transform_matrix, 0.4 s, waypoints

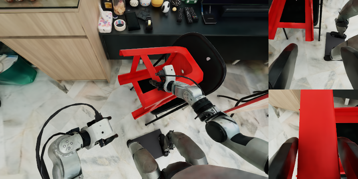R 425 -70 304, 67 24 -70, 5 -96 -28, 47. L 268 205 406, 12 -66 -74, -99 -10 -7, 59. Camera 210 140 888, 34 -13 -93, -34 -94 1
right matrix: 0.737 0.046 0.674 0.425 -0.157 -0.959 0.238 -0.070 0.658 -0.281 -0.699 0.304; gripper: 0.047
left matrix: 0.030 -0.992 0.121 0.268 -0.746 -0.103 -0.658 0.205 0.665 -0.071 -0.743 0.406; gripper: 0.059

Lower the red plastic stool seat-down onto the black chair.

right matrix: 0.715 0.041 0.698 0.415 -0.331 -0.860 0.389 -0.098 0.616 -0.509 -0.601 0.394; gripper: 0.002
left matrix: 0.029 -0.992 0.120 0.268 -0.749 -0.101 -0.655 0.205 0.662 -0.070 -0.746 0.406; gripper: 0.058
